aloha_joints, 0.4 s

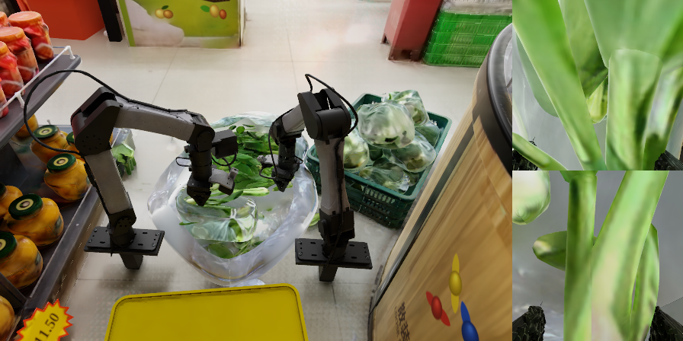R joints 23 118 69 -44 0 -43, 309 -170 87, -6 -3 -100, 91 -42 -4, 58. L joints -59 91 60 -63 -1 34, 132 89 191, -2 6 -100, -100 6 2, 57. Camera -532 -103 917, 74 4 -67, 6 -100 1
[-1.024, 1.580, 1.047, -1.093, -0.016, 0.593, 0.61, 0.404, 2.059, 1.204, -0.772, 0.001, -0.749, 0.62]

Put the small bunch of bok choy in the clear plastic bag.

[-1.020, 1.660, 0.896, -0.839, -0.027, 0.613, 0.74, 0.402, 2.068, 1.204, -0.712, -0.005, -0.759, 0.51]
